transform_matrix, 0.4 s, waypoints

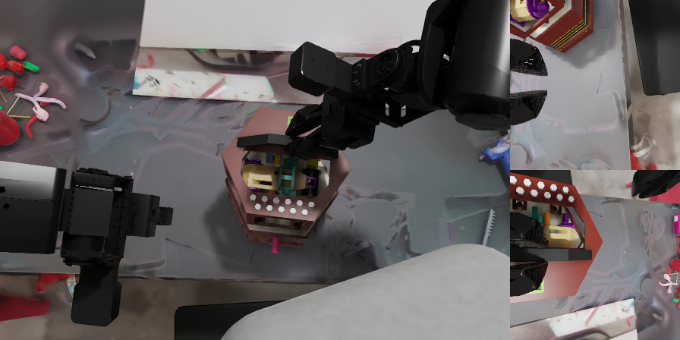R 411 -14 265, 9 50 -86, 99 -17 0, 18. L 310 214 224, 20 -5 -98, 17 99 -1, 18. Camera 151 56 914, 31 -2 -95, -5 -100 0
right matrix: 0.143 0.986 0.089 0.411 0.850 -0.168 0.498 -0.014 0.506 0.004 -0.862 0.265; gripper: 0.018
left matrix: -0.965 0.172 0.200 0.310 0.166 0.985 -0.046 0.214 -0.205 -0.011 -0.979 0.224; gripper: 0.018

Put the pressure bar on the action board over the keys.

right matrix: 0.142 0.986 0.082 0.410 0.853 -0.164 0.495 -0.014 0.502 0.000 -0.865 0.262; gripper: 0.000
